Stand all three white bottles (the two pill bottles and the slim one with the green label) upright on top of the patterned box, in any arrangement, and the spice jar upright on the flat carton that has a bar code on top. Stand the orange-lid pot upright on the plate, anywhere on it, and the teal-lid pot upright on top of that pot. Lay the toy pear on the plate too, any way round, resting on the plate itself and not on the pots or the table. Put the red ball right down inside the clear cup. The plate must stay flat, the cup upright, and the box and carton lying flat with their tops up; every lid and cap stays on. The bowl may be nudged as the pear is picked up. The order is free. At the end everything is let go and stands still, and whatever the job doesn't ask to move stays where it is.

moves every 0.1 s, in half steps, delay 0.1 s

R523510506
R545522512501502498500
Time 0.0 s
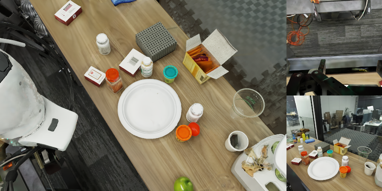C568 R444647277488599495450498587082e354553218

R571532517
R589538520501504498500
R601540519
R585530513
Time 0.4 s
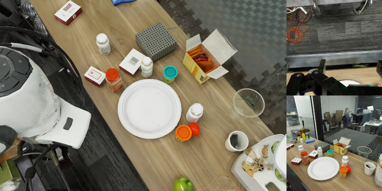C568 R452652281490599497452498588082e361551222

R587528513498500499495
R594528515499500496495
R601532517
R586526511499500496500
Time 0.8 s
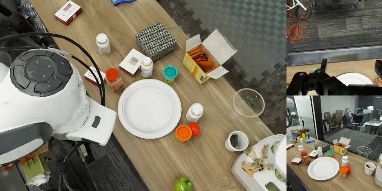C568 R461657283490599497454498589077e370550228

R589530512
R593532513499500496500
R602534516
R589528512
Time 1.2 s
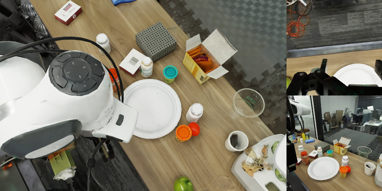C568 R472662286492600498455498589077e380550233

R591530511499498496500
R596532514499500496500
R602534516501500496500
R587528513
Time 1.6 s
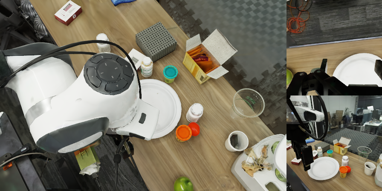C568 R483667288493600498456499590077e390552239

R589532514501498496500
R592534517
R600536521501500496500
R586530517
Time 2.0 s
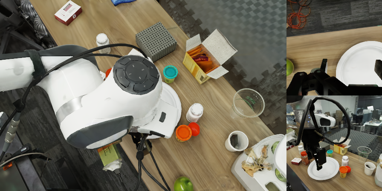C568 R495672291495600498457500590077e400556244

R588532518
R593534519501500498500
R602536523503500495500
R587530519
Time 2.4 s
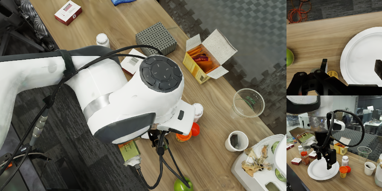C568 R504677293496600498458501591077e408560248

R587532519503500497500
R583530520
R581526521503500497500
R574524518
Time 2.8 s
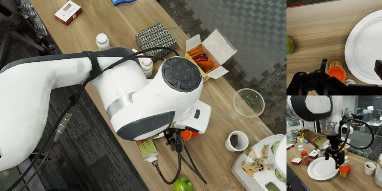C568 R515682295498600498460501591077e416566252

R565520515
R547512512
R540508509504500499500
R535506507
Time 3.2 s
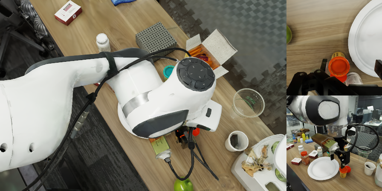C568 R522685297499600498460501592077e421571255

R533504505
R533504505
R528504504
R526504505
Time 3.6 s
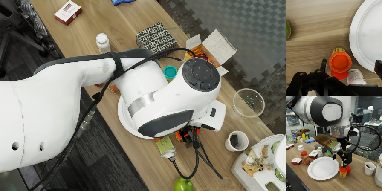C568 R525686298500600499461501592077e424573255

R526504503
R521504502
R519502501
R515500500
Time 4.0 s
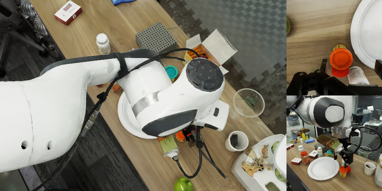C568 R527687299501600499461501592077e425575256

R513498501
R510496499
R508496500
R506496498
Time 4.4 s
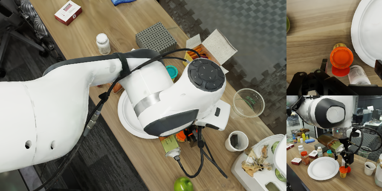C568 R528687299501600499461501592077e426575256

R506496498
R506496498
R506498498
hold
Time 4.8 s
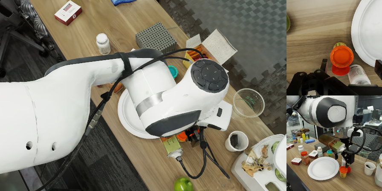C568 R528687299500600500460500592077e426576256

hold
hold
hold
hold
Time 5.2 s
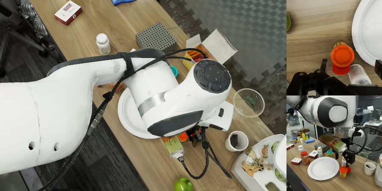C568 R529687299499600500460500592077e427576256

hold
R505518496
R514538492500504500500
R516556491
R519566493
R518560499
R517550501
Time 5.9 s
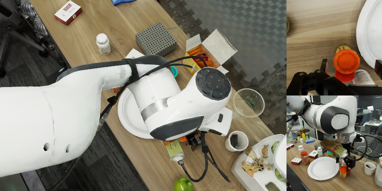C568 R529696297497600499461500592077e429580257

R514534504502500493500
R514522504502500493500
R512512505503500495500
R509508504
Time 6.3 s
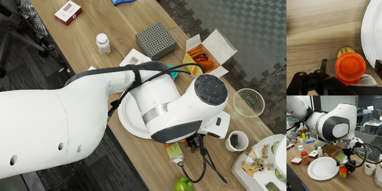C568 R530700297498600499461500592077e431582258

R509506504
R509506504
R509506504
R509506504
R509504504
R509504504
R507504502501500496460
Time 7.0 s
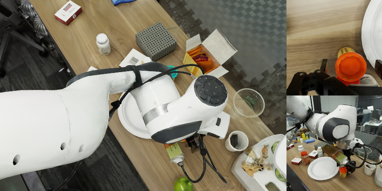C568 R531701297498600499461500592077e432583258

R502502501501500498460
R500502500501500498460
R498500501500500500460
R496500499500500500460
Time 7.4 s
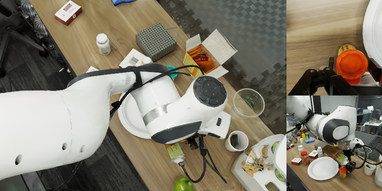C568 R532701298500600500462500592053e432583258

R496500499500500500460
R496500499500500500460
R496500499500500500460
R496500499
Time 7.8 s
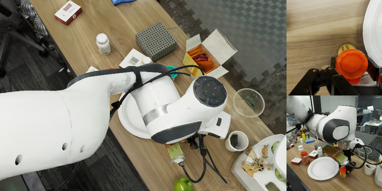C568 R532701298500600500462500592051e432583258

R496500499
R496500499
R496500499
R488476495
R483452492
R472424512
R463400531
R451416554
